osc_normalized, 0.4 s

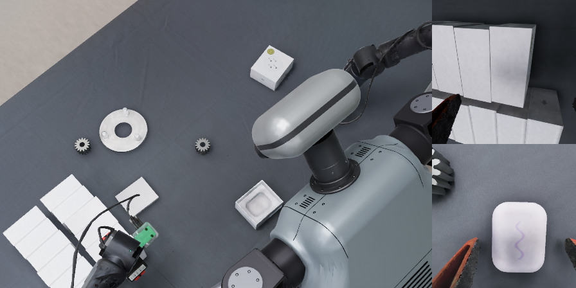R 273 -331 28, 16 31 -94, 90 -44 1, 68. L 286 367 147, 25 1 -97, -97 -5 -25, 91. Camera -81 399 1390, 32 -28 -90, -66 -75 0

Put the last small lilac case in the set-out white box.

[-0.001, 0.000, -0.045, 0.000, 0.000, 0.000, -0.46, 0.000, 0.000, 0.000, 0.000, 0.000, 0.000, -0.99]
